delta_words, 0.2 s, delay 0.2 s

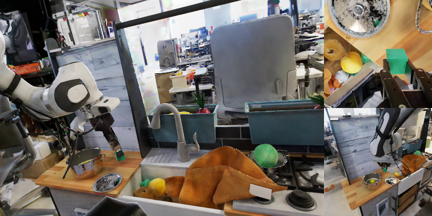R -227 350 673, 19 98 8, -41 0 91, 29. Camera 420, -6 30 95, 98 18 0

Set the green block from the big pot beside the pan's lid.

R right 2 down 35 away 2 tipaway 0 close 29
